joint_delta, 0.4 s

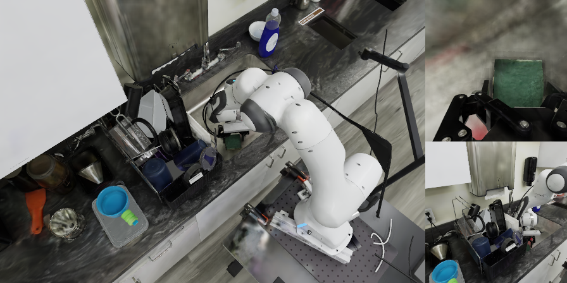R joints 0 55 -12 -108 31 140 1, 490 -88 18, -27 21 -94, 62 78 0, 88. Camera 69 466 1367, 32 -32 -89, -70 -71 0

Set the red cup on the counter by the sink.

R506417486442483493444499
